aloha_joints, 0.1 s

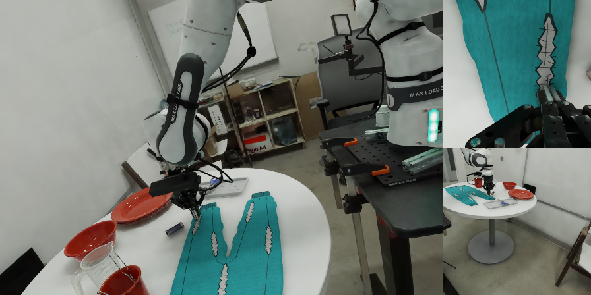R joints 15 52 -15 -100 18 149 81, 644 -2 26, -1 -2 -100, 100 -1 0, 1. Camera 346 679 439, 21 -93 -30, -95 -11 -30
[0.256, 0.906, -0.260, -1.737, 0.318, 2.599, 1.405, 0.01]

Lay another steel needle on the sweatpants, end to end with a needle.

[0.248, 0.888, -0.245, -1.762, 0.340, 2.615, 1.385, 0.01]
